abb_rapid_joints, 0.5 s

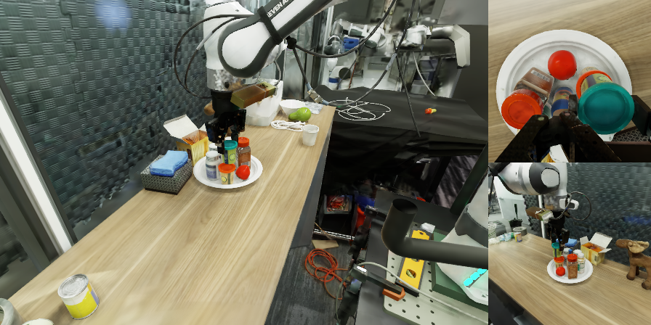R joints -6 20 11 -110 -5 128 15, 613 45 124, -2 0 -100, 12 99 0, 51. Camera 246 588 470, 43 -74 -52, -86 -50 0
MoveAbsJ [-6.3,19.8,11.2,-110.2,-5.2,128.4,14.7], vmax, fine, tool0;
g_MoveTo 50.9;

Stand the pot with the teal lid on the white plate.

MoveAbsJ [-6.1,22.1,10.9,-110.2,-5.9,131.7,15.2], vmax, fine, tool0;
g_MoveTo 11.0;
